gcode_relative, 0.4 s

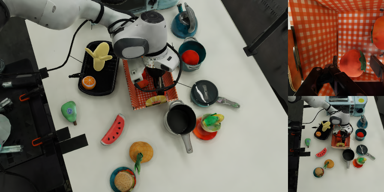R 674 -110 41, -5 -37 -93, 18 91 -37, 65. Camera 499 -375 963, 12 27 -95, 92 -39 0

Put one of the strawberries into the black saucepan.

G91 G1 X0.2 Y0.0 Z-0.5 A0.0 B0.1 C-0.1 S24.8
